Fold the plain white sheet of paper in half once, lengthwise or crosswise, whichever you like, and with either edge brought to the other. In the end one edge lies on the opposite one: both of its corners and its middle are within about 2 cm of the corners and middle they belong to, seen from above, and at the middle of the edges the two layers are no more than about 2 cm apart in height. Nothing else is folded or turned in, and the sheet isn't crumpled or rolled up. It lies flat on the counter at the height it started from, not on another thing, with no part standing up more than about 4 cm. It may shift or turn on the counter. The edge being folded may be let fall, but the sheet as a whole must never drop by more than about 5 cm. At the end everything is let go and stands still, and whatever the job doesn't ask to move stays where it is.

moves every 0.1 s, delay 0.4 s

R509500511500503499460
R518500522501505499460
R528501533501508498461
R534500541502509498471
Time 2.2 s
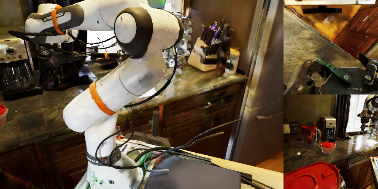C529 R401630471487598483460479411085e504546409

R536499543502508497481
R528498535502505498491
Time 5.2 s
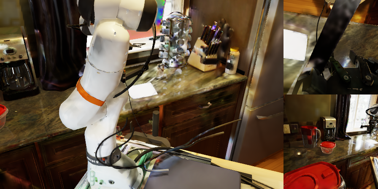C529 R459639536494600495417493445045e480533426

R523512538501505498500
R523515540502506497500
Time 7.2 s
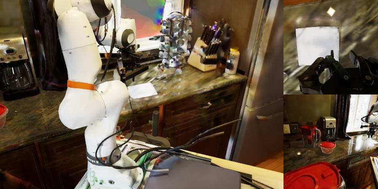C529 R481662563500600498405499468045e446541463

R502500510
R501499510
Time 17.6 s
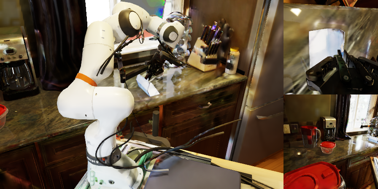C529 R508661569449583478422445470009e474569493

R526529516500496503492
R522528515500496502492
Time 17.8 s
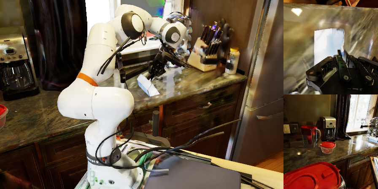C529 R513663571449583478422445470009e478574495

R516523512500497502492
R510517509500497502492
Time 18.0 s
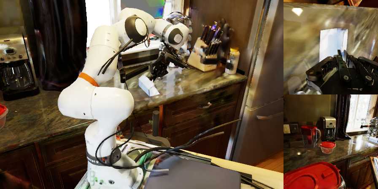C529 R516666572449583478422444470009e482578496

R506509507500498502540
R504504506501498503540
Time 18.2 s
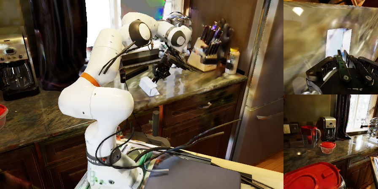C529 R520670574449583478423444470009e485583497

R505499506501498503540
R506497505500499503540
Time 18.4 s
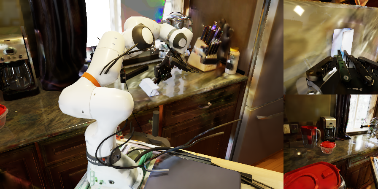C529 R521672575449583477423444469009e486586498

R509494506501499501540
R511492507501499499533
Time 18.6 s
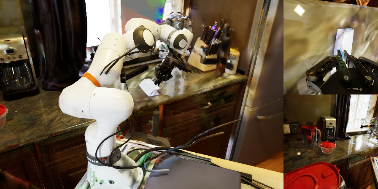C529 R521672575450583477423445469024e487587498

R513484507503499494524
R514477507504499490515
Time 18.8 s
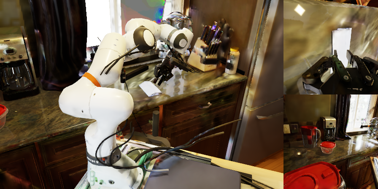C529 R522671575449583477423445468037e488587498

R513466505505500486506
R510458502506500483500
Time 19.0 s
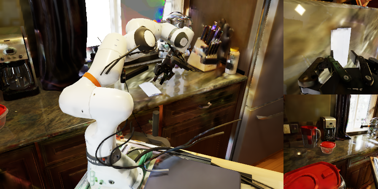C529 R523669576450584478423445467055e488587498

R503456497506499483500
R498458493505499484500
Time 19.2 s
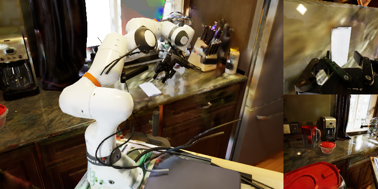C529 R525665578454587481420450466071e487585497

R496474491503499489500
R497490490501500494500
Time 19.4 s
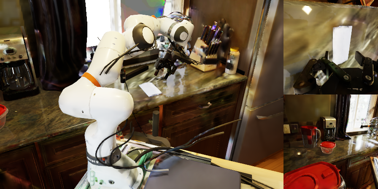C529 R527660580460590483417456465071e484581496

R500503491
R504509492
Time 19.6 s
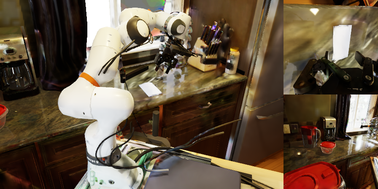C529 R527651581470594487413467463071e478572494

R506510494
R505507496
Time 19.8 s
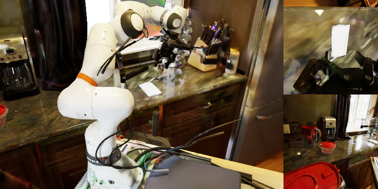C529 R526647580472595488413469462071e475568492

R502504498
hold
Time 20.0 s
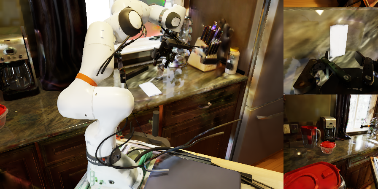C529 R526648579471595488412469463071e474567492

hold
hold
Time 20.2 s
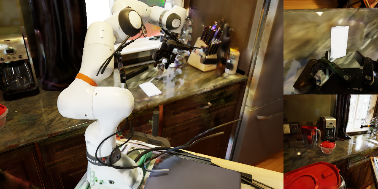C529 R527649578472595488412469464071e474567492

hold
hold
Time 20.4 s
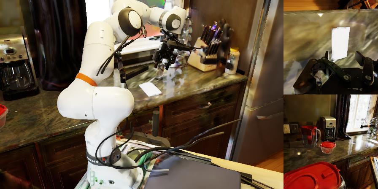C529 R527650578473595487412470463071e474567492

hold
hold
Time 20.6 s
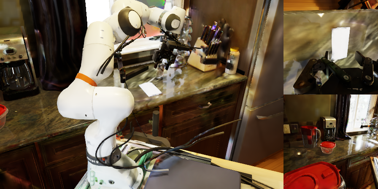C529 R527650578474596487412471463071e474567492

hold
hold
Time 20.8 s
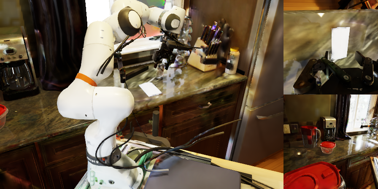C529 R527650578474596487412471463071e474567492

hold
hold
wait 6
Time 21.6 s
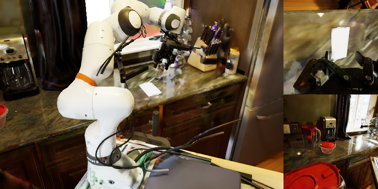C529 R527650578473595487412470463071e474567492

hold
hold
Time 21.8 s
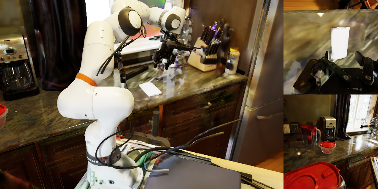C529 R527650578473595487412470463071e474567492

done
